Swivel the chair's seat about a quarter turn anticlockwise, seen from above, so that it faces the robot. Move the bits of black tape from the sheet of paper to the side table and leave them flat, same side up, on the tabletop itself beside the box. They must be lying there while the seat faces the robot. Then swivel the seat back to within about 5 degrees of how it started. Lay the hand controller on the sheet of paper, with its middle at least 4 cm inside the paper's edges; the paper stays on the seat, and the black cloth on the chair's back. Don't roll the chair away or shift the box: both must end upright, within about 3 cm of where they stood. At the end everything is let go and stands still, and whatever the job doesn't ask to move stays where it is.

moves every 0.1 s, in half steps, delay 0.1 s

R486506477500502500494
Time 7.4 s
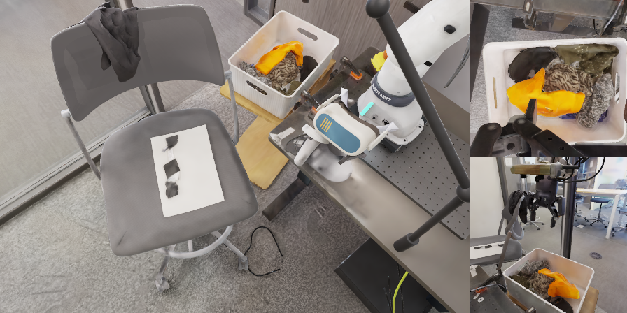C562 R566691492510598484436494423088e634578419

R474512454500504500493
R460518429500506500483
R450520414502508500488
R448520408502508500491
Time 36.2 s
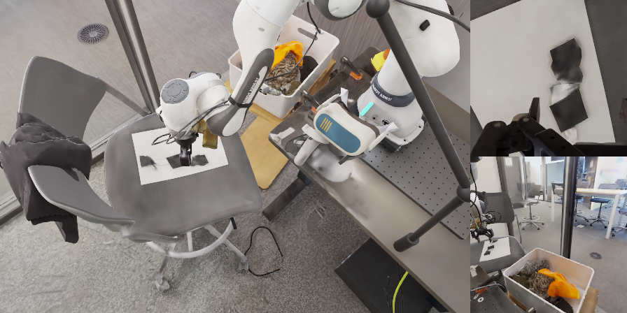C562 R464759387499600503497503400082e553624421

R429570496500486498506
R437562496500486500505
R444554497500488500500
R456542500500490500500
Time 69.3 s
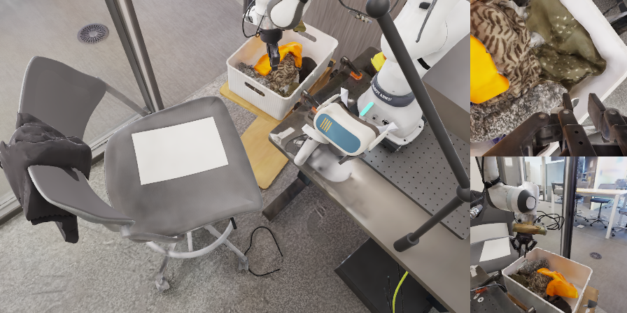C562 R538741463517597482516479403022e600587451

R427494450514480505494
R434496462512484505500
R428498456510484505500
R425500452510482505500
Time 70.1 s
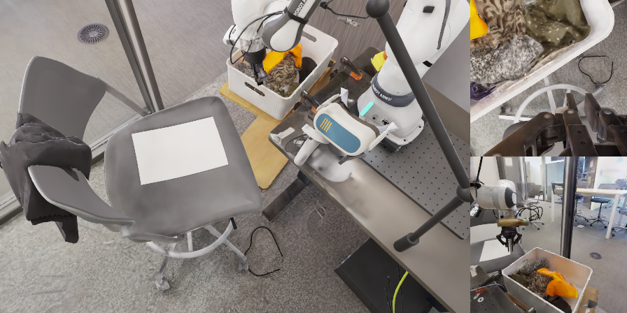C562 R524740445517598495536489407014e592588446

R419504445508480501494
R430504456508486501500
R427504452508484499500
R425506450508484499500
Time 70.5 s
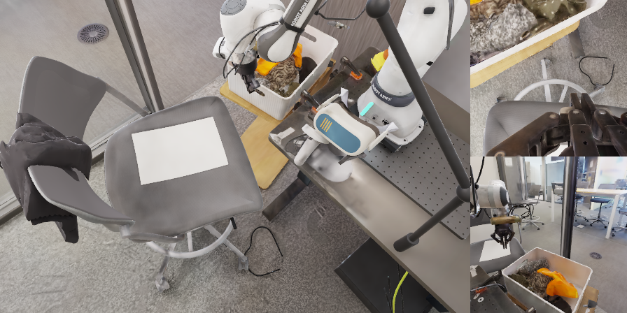C562 R517740436518598501545493411008e587590444

R419506443510480501500
R428506454508486501500
R428520454508484501492
R426534456510482501492
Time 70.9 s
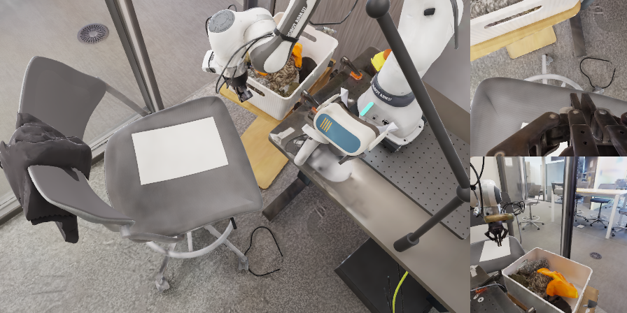C562 R509740426518598506554496416007e581594442

R421546453510478501493
R433542466508486501500
R444562479506492499500
R451580494
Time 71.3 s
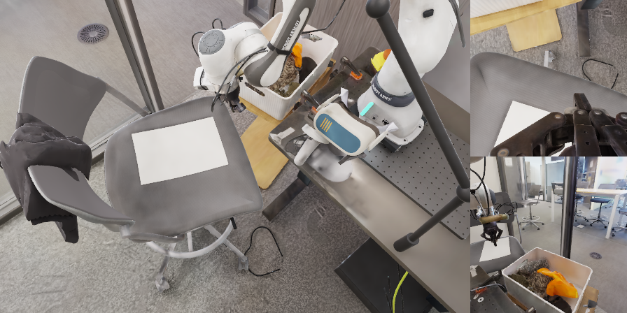C562 R503744419517598512562498422000e574599441

R456598500
R460584502
R462590499500504504500
R462596499499504506500
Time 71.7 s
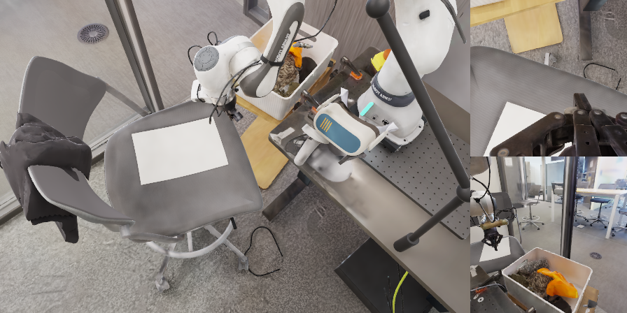C562 R502755418520597513563498422000e567606441

R464600501499504508500
R466590501499504508500
R468582501499504506500
R468572501499504506500
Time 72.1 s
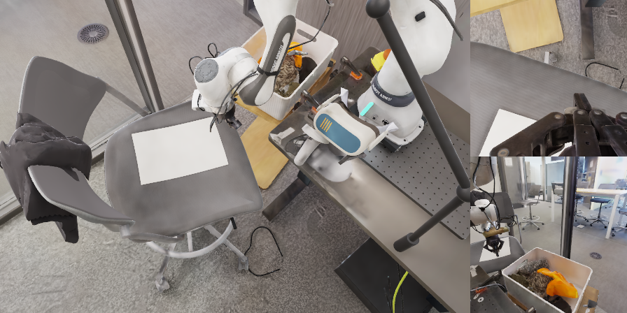C562 R502766418520597513563498422000e561613441

R466564501501502508500
R468556501501502508500
R470550501501502508500
R470544501499502508500
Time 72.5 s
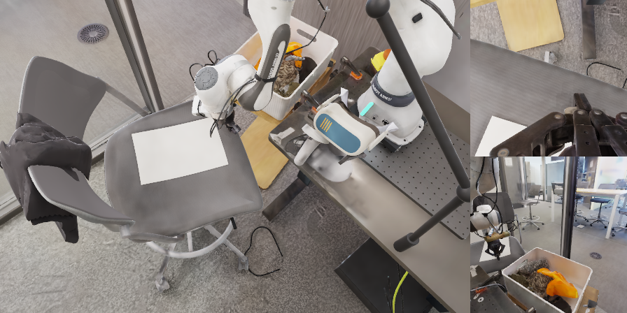C562 R501773418520597513563498422000e558618441

R472540502499502508500
R472538502499504508500
R474538502501504506500
R474536500501502506500
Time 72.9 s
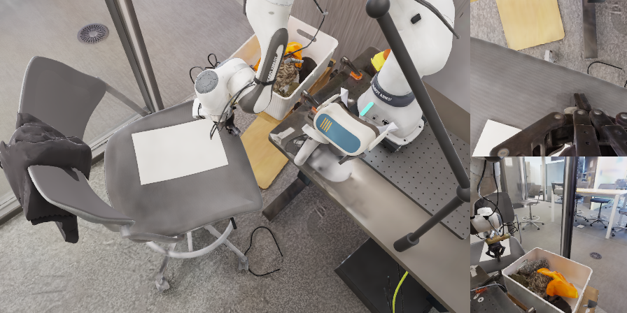C562 R501776418519597513562498422000e556621441

R474532500501502506500
R474526500501502508500
R476522502501502508500
R476518502499502508500
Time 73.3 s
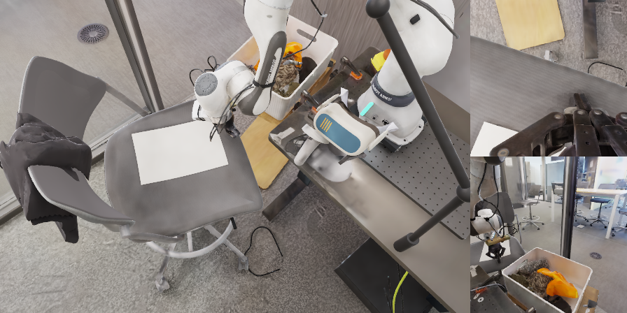C562 R501778418519597513563498422000e555622441

R476518502499502506500
R476516502499504506500
R480516502499504506500
R484516501
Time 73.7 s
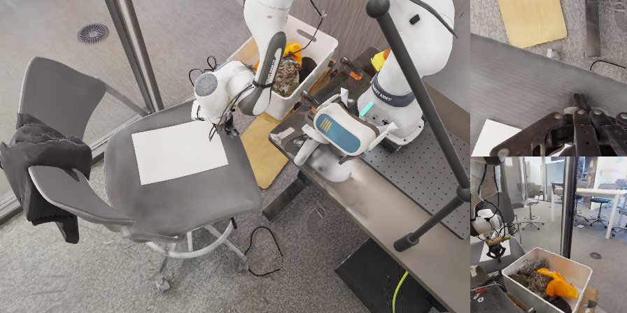C562 R499778419518597514562499422000e555623441

R488516499
R490516495
R493516493
R495516492
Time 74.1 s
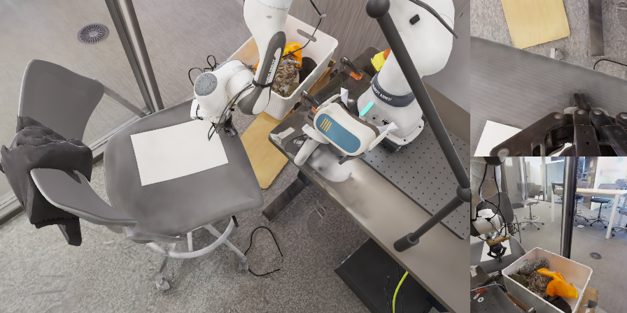C562 R498778419517597514562501421000e555623441

R497516492
R497516492
R497516492
R503516484
R508516475
R518516456
R529514439
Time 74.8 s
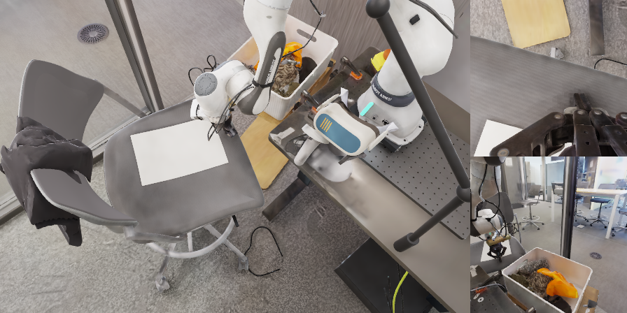C562 R498778419517598515562501421000e555623440

R540514412
R549514391
R548514405
R500500500500500500500
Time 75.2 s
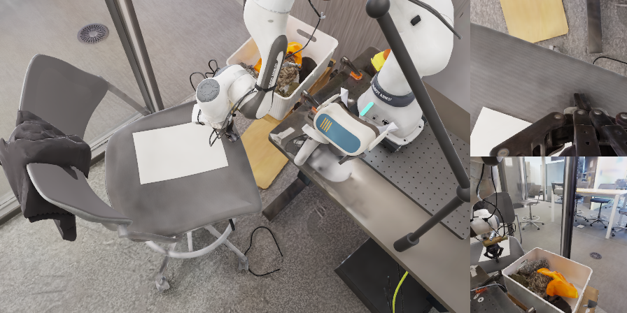C562 R499778414516598515562502421000e555623438

R500500500
R492498527
R493500529
R496500524
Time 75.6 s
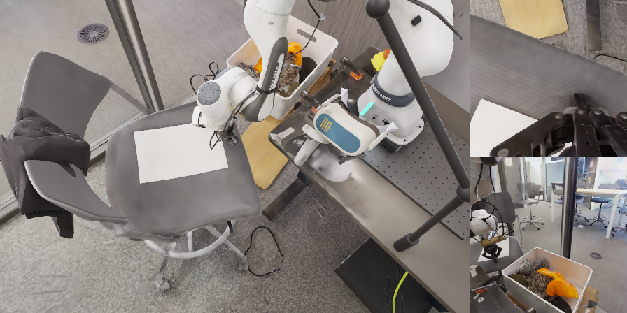C562 R499778413515598515561503421000e554622437

R500500520
R503500512
R505500508
R506500503
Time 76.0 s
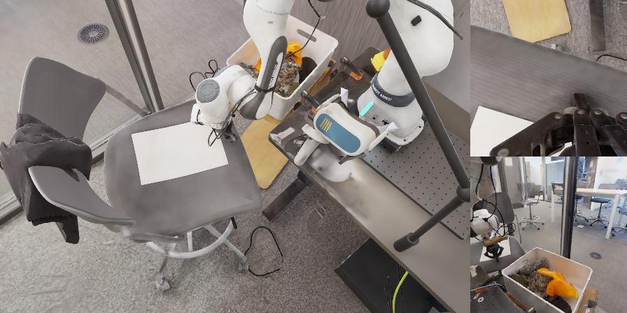C562 R498778415515598516561503421000e554623437

R506500501
R506500501
R506500499
R506500497
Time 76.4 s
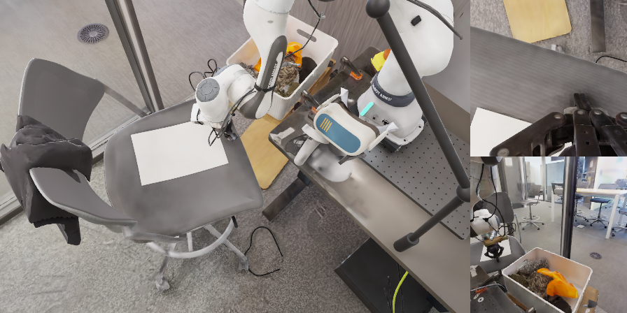C562 R498778416515598515562503422000e554623438

R506500497
R506500497
R506500497
R506500497
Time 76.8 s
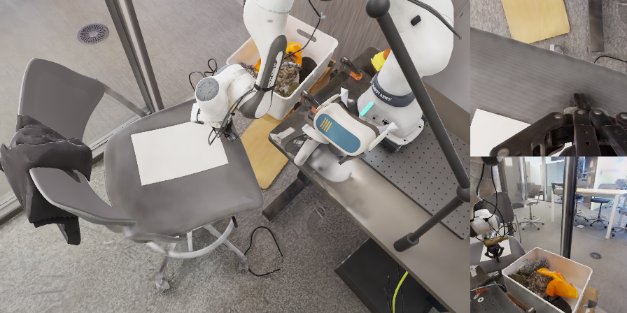C562 R498778415516598515562502421000e554623438

hold
hold
hold
hold
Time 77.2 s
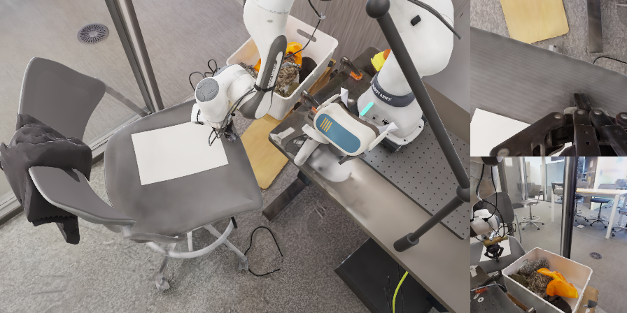C562 R499778415516598515562502421000e554623438

hold
R500508502
R500516502
R502516500
R504516496
R505516490
R509516485
R514516475
R517514464
R522514450
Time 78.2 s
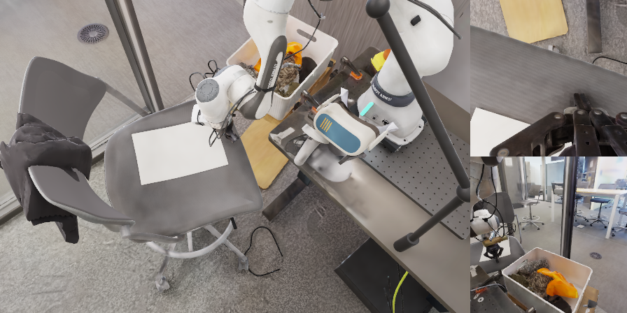C562 R499779414516598514562501422000e554623438

R527514437
R527514421
R528514409
R523514398
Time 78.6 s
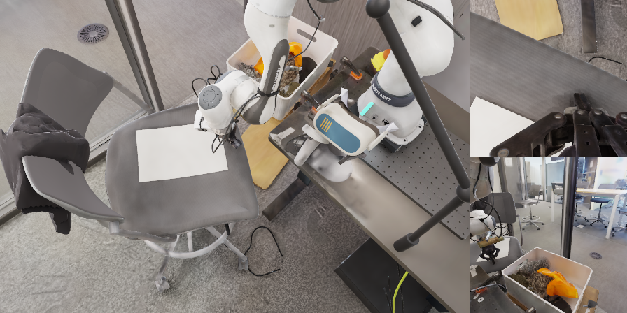C562 R503779406517597515562501422000e554622434

R518514390
R510514413
R504514413
R496516414
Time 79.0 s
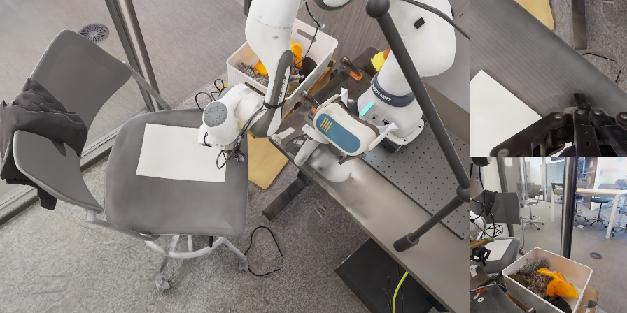C562 R506778392517597515563501422000e553623428

R492516436
R484514431
R479514424
R479516440
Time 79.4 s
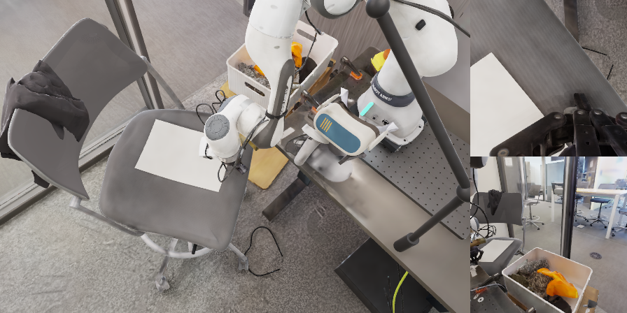C562 R506778382517598514563500422000e552624423

R472516428
R464516417
R468516431
R459516423
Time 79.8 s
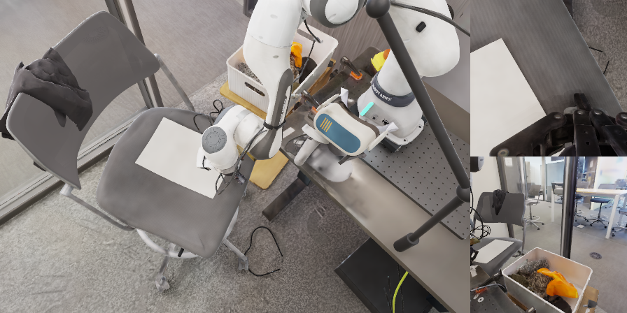C562 R505778373517597515563500422000e551627418

R452516416
R456516434
R447516428
R441516423
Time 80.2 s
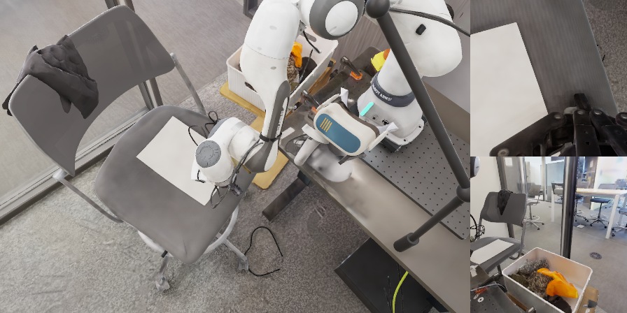C562 R501778363517597514563500422000e550631413

R449516440
R438516435
R430516430
R439516445
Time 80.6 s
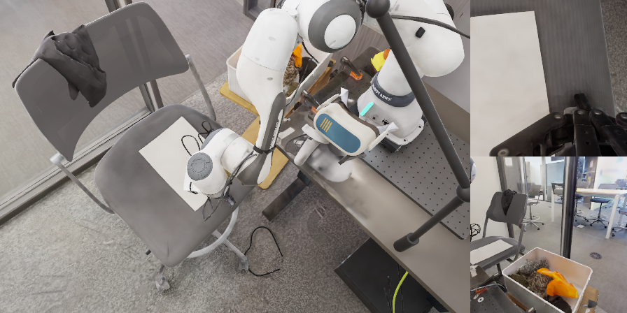C562 R496778354518597514562501421000e549636408

R428518440
R426518440
R431518450
R432518454
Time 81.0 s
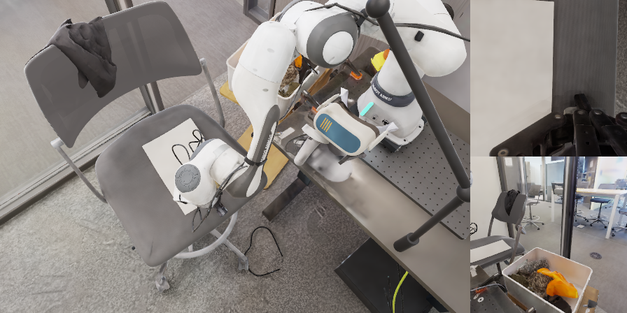C562 R489778347518597515561501421000e549643403

R436518460
R441518465
R451518472
R456518478
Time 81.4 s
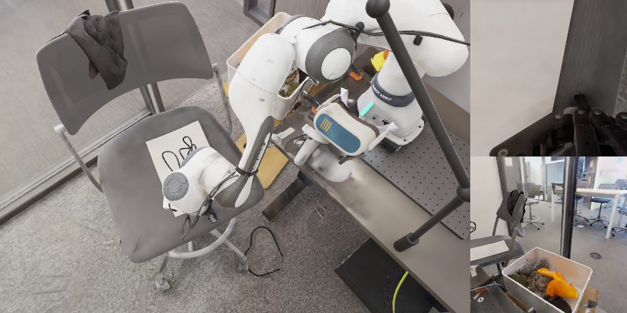C562 R482778342518597514561500421000e549650399

R462518481
R467518485
R469518487
R473518488
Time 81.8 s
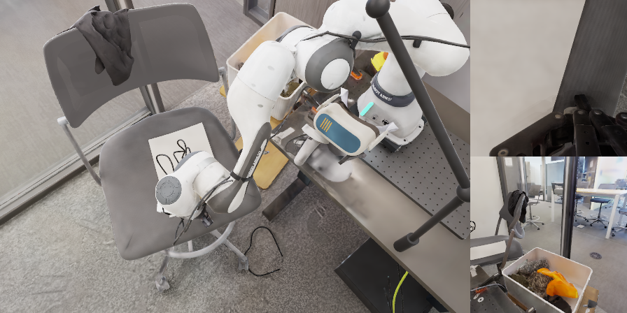C562 R479779340518597514561500421000e549654397

R471518489
R471518489
R475518490
R479518492
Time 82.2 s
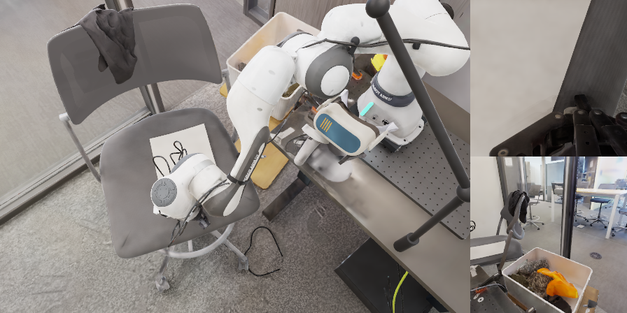C562 R477778339518597514561500421000e550657395

R484518495
R486518497
R490518499
R490518499
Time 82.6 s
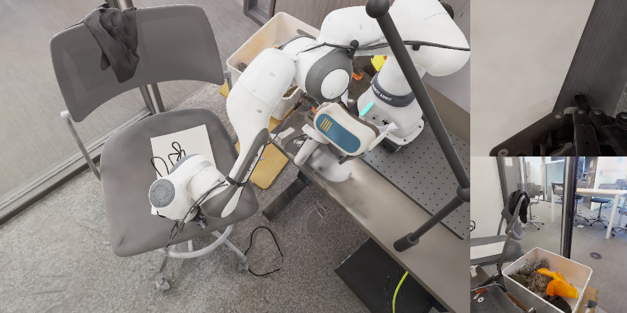C562 R476779338518597514561500421000e550659394

R492518499
R492518499
R492518499
R492494505
R493468511500500502500
R512428525504498498514
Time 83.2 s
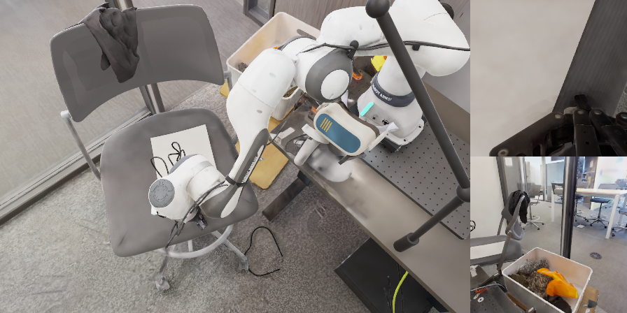C562 R476778338518597514561500421000e550657395

R529390538505498493500
R562366547511494489512
R589356556517490486500
R579390547515490491510
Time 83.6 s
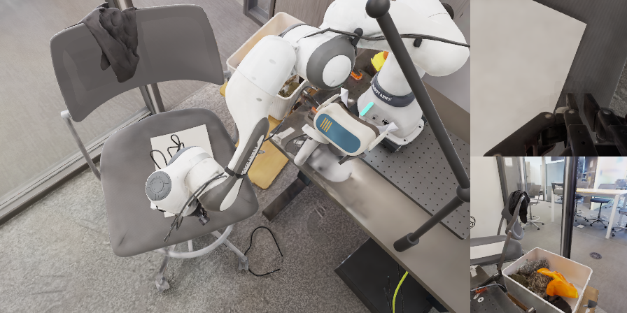C562 R481766342523596516562498421014e550648398

R593400550517490490510
R603406553519490488508
R618404560521490486510
R624396563523488486510
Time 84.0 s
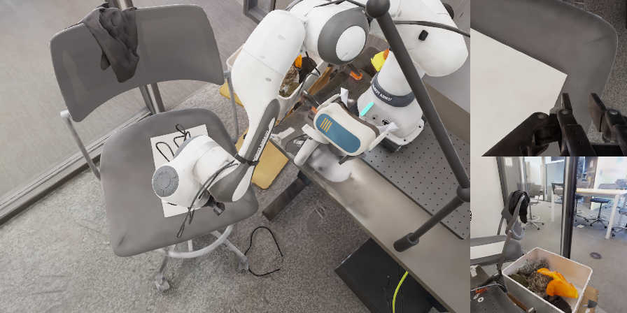C562 R495755347531592524566498425025e552633401

R616404562521490488520
R604414559519492492512
R594426558518492494510
R564444546512496499500
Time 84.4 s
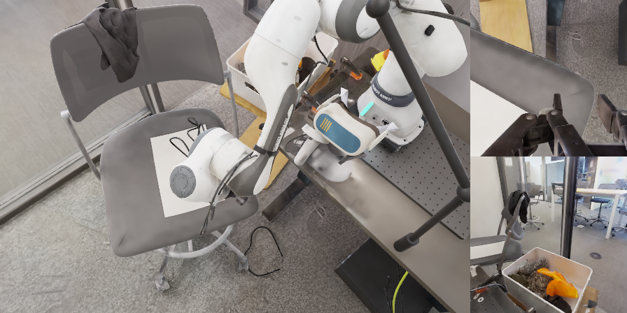C562 R511744353537586534570498429045e557621403

R564450544512496499510
R566452544512496497510
R577450547514496495508
R558456537512496499500
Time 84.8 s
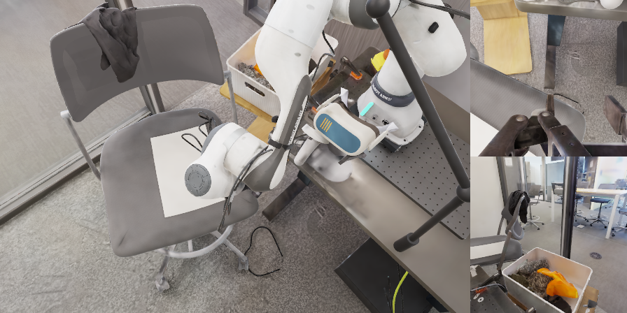C562 R522740359541582539572497431055e560615405

R560456539512496499510
R564456542512496499510
R575454548512496497508
R556460539510496501500
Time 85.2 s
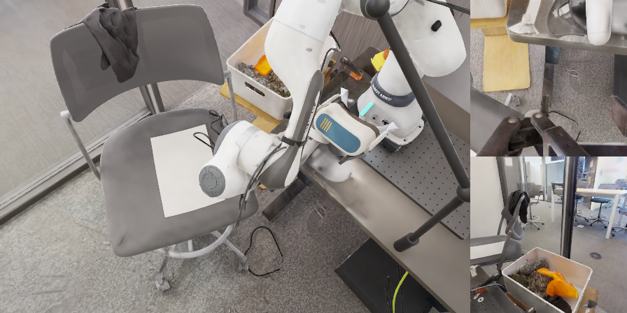C562 R532737363544578545574497433065e564610406

R556460539510496501509
R554460539510496501509
R556460537510496501510
R549462534508496501500
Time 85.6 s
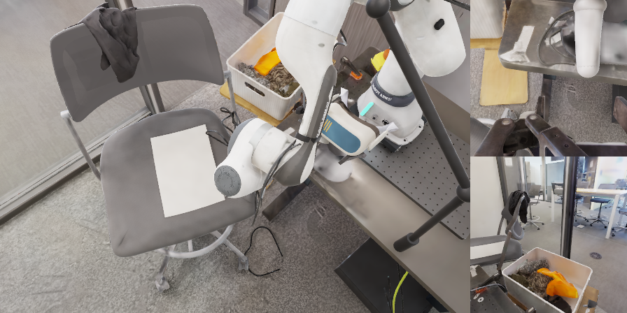C562 R542734368546574550576497435074e567606407

R537466529506498503500
R528468526506498503505
R520472522505498506505
R516474519505500506500
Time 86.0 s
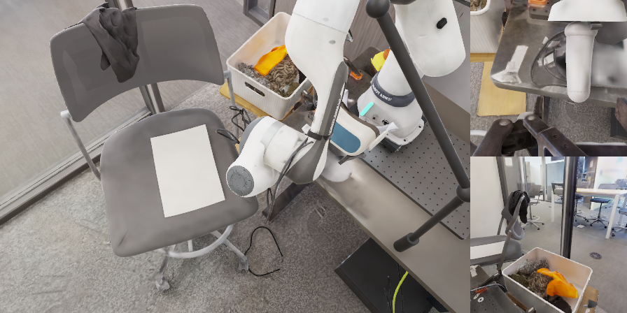C562 R548732371547571553577497436079e570603407

R512474517505500506500
R509474515503500506500
R509476513503500506500
R509476513503500506500
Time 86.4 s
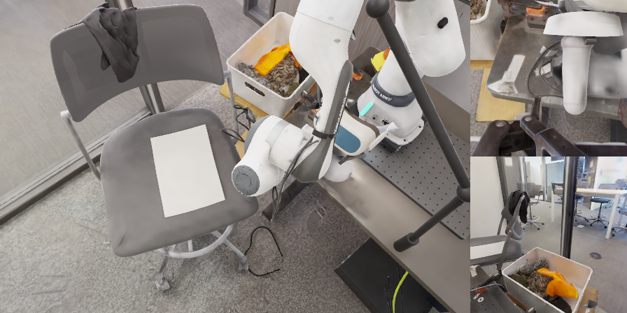C562 R551731373547570554577497437079e571601407

R505476512503500506500
R499478508503500506500
R495480507501500508500
R490480505501500508500
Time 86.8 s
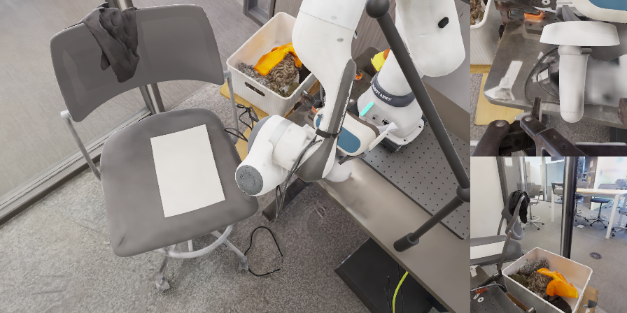C562 R553730374548569555578496437079e572600407

R490480503501500508500
R490480503501500508500
R490482503501500508500
R494488503
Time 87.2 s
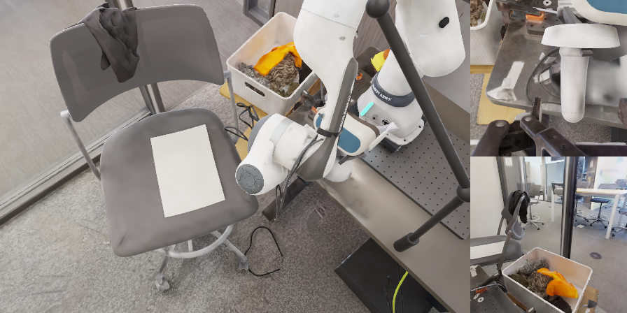C562 R552729374546569555578498437079e573599407

R498494502
hold
R502506498
R500508496
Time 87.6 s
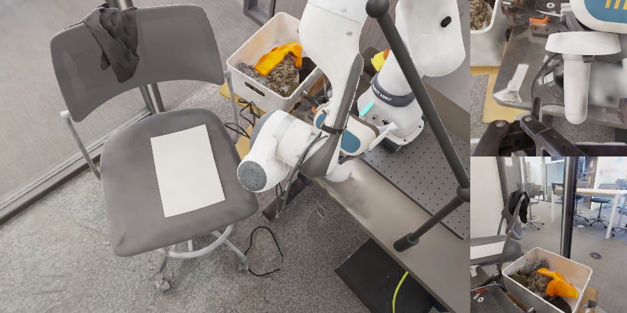C562 R552727375545570556578500438079e575598408

R499508494
R497508494
R497508494
R498508496
R500506496
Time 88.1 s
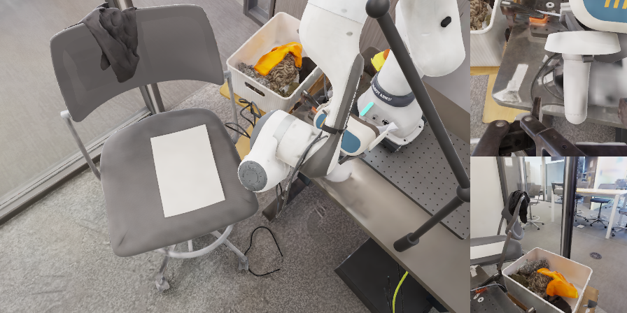C562 R552727374545570555578500437079e575598408

R500506498
R500506498
R500504498
hold
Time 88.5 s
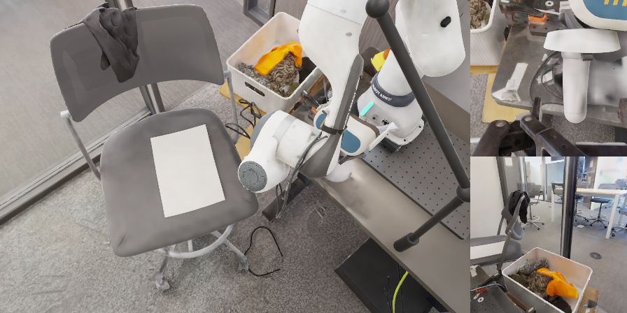C562 R552728374545570555578500437079e574598408

hold
R496498498
R496498498
R496498498
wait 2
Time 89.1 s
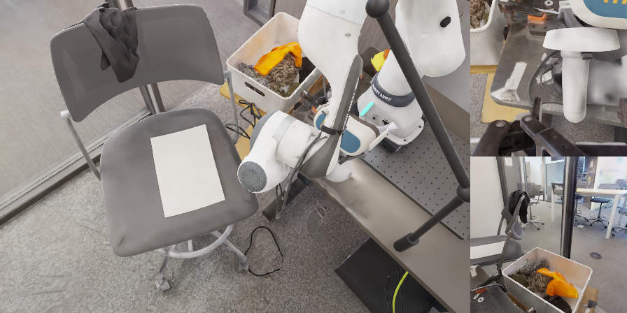C562 R552728374545570555578500437079e574598408

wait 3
R511514511
R522528522500502500500
R537546533
R544556542
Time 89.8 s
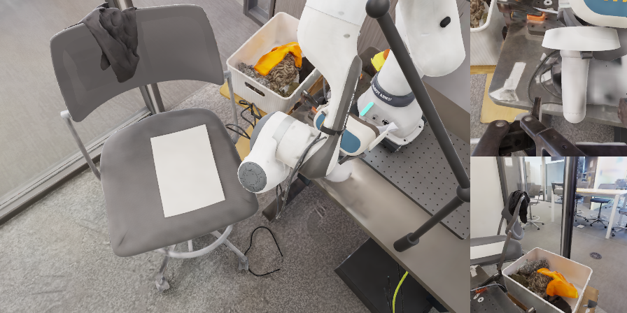C562 R554730375546570555577499436079e574599408

R542554544500502500500
R534544539
R523536536
R517530531
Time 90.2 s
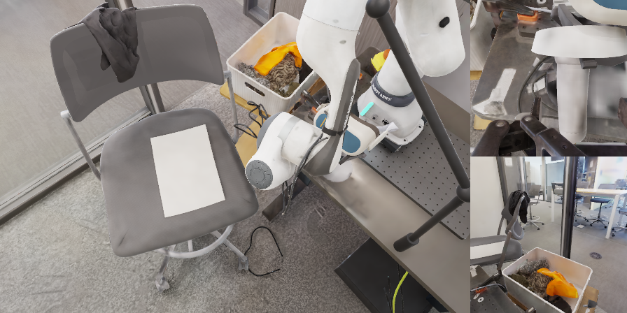C562 R560737379548569554576498435079e572600408

R514524527
R512522525
R510518521
R508516521
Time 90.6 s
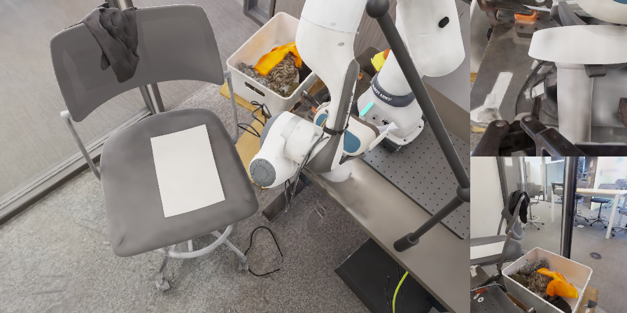C562 R562740381548569554576498435079e572600409

R508516521
R508518523
R508516521
R506514518
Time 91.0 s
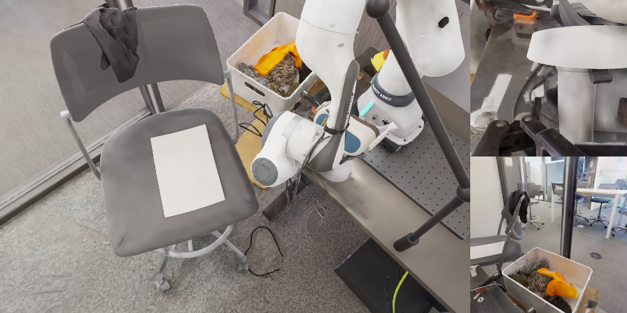C562 R563742383548569554576498435079e572600409

R503510516
R501506512
R501506512
R501504512
R501504512
